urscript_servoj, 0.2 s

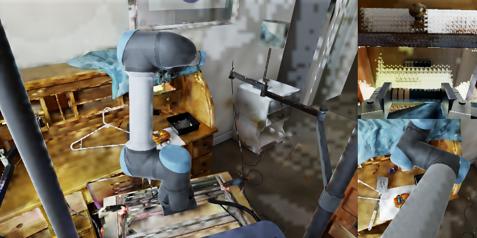R joints -207 -75 95 -126 -73 137, 666 -109 307, 39 13 -91, -31 95 0, 46. Camera -622 163 816, 83 -23 -51, -27 -96 0
servoj([-3.6148, -1.3166, 1.6501, -2.2067, -1.2742, 2.3950])
rq_move(116)

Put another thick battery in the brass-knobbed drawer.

servoj([-3.6046, -1.2822, 1.6670, -2.2583, -1.2786, 2.4049])
rq_move(236)
